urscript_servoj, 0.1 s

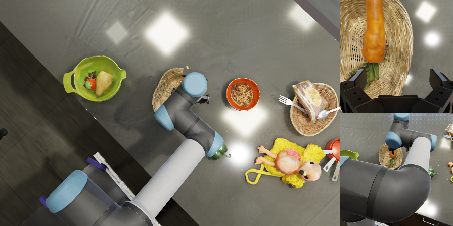R joints -178 -77 105 -118 -90 -31, 536 148 91, 0 0 -100, 54 -84 0, 85. Camera 333 63 1367, 9 8 -99, 69 -72 0
servoj([-3.1135, -1.3498, 1.8332, -2.0575, -1.5741, -0.5442])
rq_move(1)

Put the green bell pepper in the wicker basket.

servoj([-3.2290, -1.4070, 1.8876, -2.0485, -1.5679, -0.8848])
rq_move(0)
